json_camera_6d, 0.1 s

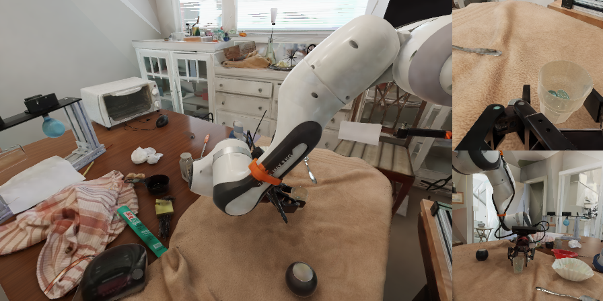R 219 145 679, 90 23 38, 22 51 -83, 60. Camera 529, -3 -85 -52
{"arm": {"position": [0.219, 0.145, 0.679], "rotation": [0.384, -0.827, -0.411, 0.216, 0.513, -0.831], "gripper": 0.060}}

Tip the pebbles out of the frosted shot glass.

{"arm": {"position": [0.227, 0.146, 0.676], "rotation": [0.386, -0.826, -0.410, 0.209, 0.512, -0.833], "gripper": 0.020}}
